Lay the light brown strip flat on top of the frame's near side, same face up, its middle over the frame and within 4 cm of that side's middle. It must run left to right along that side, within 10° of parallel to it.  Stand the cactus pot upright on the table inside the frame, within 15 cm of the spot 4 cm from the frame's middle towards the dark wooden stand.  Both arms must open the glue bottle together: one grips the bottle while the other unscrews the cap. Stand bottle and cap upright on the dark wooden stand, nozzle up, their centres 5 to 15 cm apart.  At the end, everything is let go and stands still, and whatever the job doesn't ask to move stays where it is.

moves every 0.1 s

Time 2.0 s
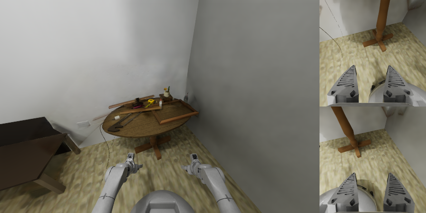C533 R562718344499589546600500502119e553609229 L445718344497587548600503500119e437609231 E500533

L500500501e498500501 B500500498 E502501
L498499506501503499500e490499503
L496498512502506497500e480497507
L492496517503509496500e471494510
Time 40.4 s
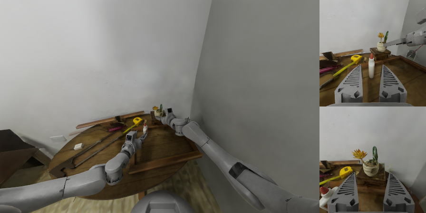C533 R503636417472545585595502531119e570604272 L463646375517534593598501481075e385570263 E500533

R490496507e496498506
R497496503
R499497501
R499498501
R499498501
R499498501
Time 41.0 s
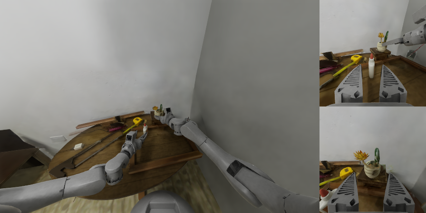C533 R501635418471544585595501531119e569604274 L463646375517534593598501481075e385570263 E500533

hold
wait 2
R498501503 L500505503
R497503507 L501510507
R497503509 L503511509
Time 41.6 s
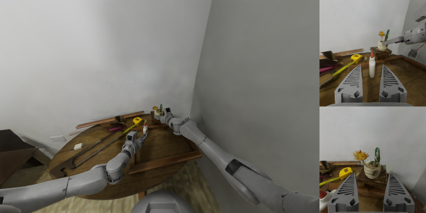C533 R501636420471544585595501531119e568604275 L463649377517534593598502482075e386572263 E500533

R497502509 L503510509
R497503509 L503511509
R497503509 L504511509
R497502508 L504510508
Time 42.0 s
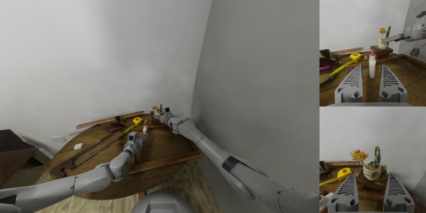C533 R500638424471544585595501531119e566603277 L463654380517534593598502482075e388575265 E500533

R497502508 L504509508
R496503508 L503510509
R496503509 L503510510
R496502509 L504510510
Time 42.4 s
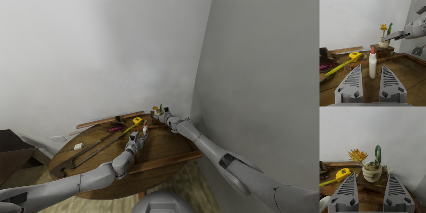C533 R499639426471544585595501531119e564602279 L463658383517534593598502482075e391578266 E500533

R497502509 L504509510
R497502509 L504509510
R497502508 L504509509
R496502508 L505507510
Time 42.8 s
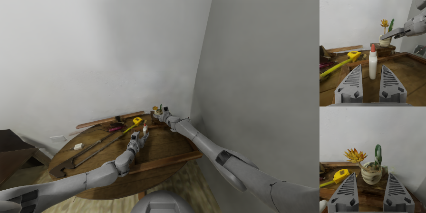C533 R498641430471544585595501531119e562600282 L464662388517534593598502482075e394582268 E500533

R496503508 L505505512
R496503509 L505505514
R496503509 L505506514
R496502509 L505507513
